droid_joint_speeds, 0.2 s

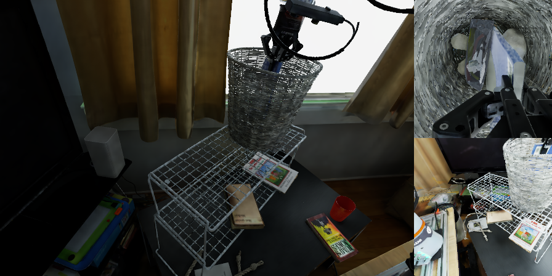R joints -4 9 1 -101 11 105 6, 588 14 631, -7 18 -98, 22 96 16, 12. Camera 26 450 871, 73 -30 -61, -34 -94 5

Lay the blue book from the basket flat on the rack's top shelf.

[0.00, -0.10, -0.01, 0.32, -0.01, -0.41, 0.07, 1.00]
